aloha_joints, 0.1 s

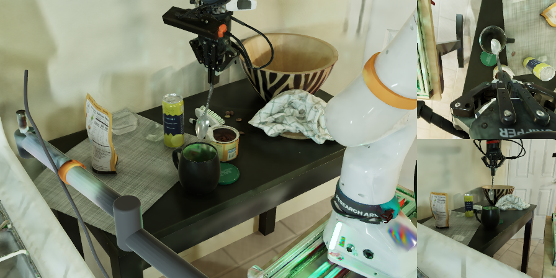R joints -6 -25 12 -146 6 122 85, 402 45 284, 0 0 -100, 99 11 0, 7. Camera -423 842 855, 61 -58 -54, -69 -73 0
[-0.105, -0.444, 0.206, -2.549, 0.098, 2.123, 1.491, 0.08]

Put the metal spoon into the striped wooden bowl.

[-0.159, -0.418, 0.133, -2.532, 0.100, 2.136, 1.447, 0.00]
